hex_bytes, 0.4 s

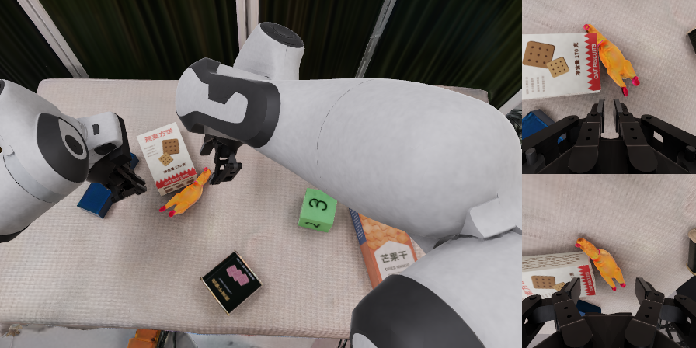R -104 720 324, -41 88 -23, 33 -9 -94, 63. L -256 738 287, 33 94 0, 32 -12 -94, 12. Camera 847, 0 92 39, 100 0 0

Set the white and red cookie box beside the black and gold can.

7B857785A7B48217284297AE61782985D7C972EFD6
